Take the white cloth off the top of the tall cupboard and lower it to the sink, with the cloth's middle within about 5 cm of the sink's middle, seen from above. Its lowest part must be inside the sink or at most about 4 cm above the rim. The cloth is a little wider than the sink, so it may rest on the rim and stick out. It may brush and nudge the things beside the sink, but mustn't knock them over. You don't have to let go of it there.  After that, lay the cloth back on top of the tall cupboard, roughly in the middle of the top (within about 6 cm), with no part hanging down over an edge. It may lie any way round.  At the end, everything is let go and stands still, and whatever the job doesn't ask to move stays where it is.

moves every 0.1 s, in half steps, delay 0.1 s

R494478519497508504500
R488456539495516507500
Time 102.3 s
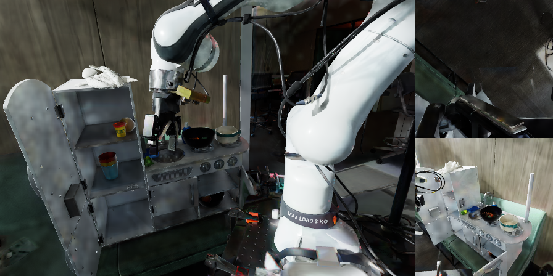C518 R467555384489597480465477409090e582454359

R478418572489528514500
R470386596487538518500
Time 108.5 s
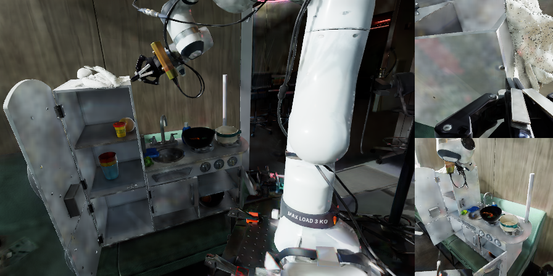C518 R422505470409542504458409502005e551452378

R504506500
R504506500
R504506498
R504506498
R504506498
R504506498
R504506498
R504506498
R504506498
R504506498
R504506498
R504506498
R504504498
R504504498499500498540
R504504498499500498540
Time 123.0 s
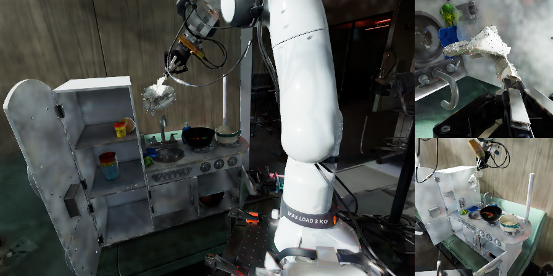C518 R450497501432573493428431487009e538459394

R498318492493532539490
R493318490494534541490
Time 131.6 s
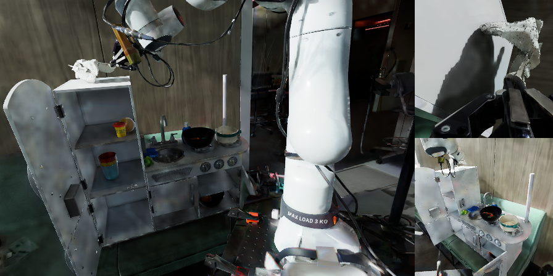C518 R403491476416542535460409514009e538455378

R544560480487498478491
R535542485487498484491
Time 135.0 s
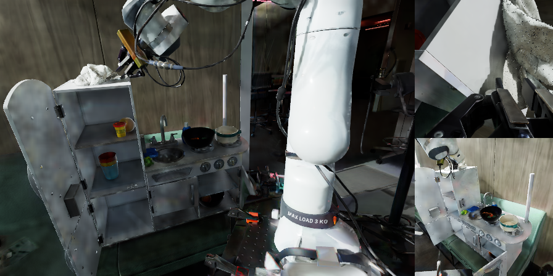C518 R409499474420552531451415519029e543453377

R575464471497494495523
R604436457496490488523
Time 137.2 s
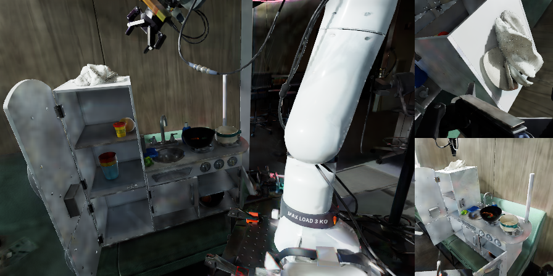C518 R430474466428567516435426515090e559451371

hold
hold
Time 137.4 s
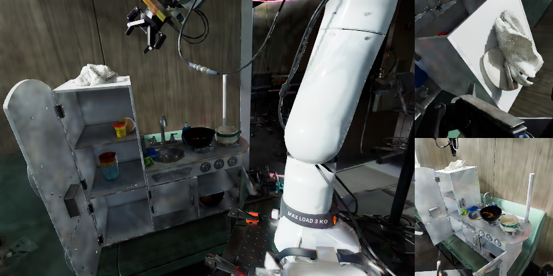C518 R430474466428567516435426515090e559451371

hold
hold
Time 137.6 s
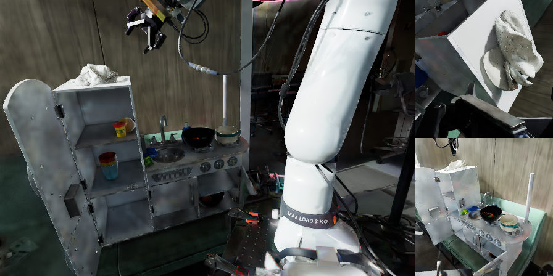C518 R430474466428567516435426515090e559451371

hold
hold
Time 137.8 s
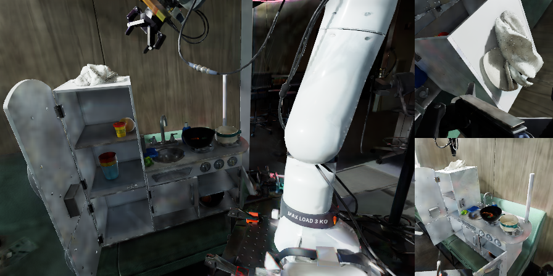C518 R430474465428567516435426515090e559451371

done
